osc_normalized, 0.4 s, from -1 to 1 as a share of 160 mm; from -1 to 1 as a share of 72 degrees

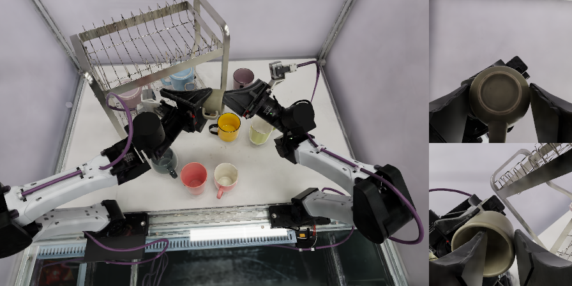R 250 -53 364, 44 80 41, 75 -8 -65, 31. L 238 -9 360, 83 -56 1, 2 5 100, 63. Camera -155 -4 857, 47 -3 -88, -6 -100 0

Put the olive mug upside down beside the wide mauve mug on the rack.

[-0.001, -0.064, 0.021, 0.003, -0.009, -0.015, 0.34, 0.016, 0.329, -0.406, 0.348, 0.073, 0.144, 0.05]
